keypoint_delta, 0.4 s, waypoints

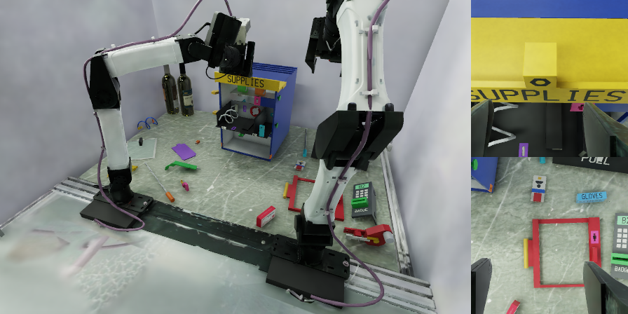R 236 187 660, 24 61 76, 95 2 -32, 60. L 20 252 865, 41 27 87, 91 1 -42, 60. Camera 627, 0 58 82, 100 0 0

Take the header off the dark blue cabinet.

R500500500504500499496500502 L504499512499497500508499498
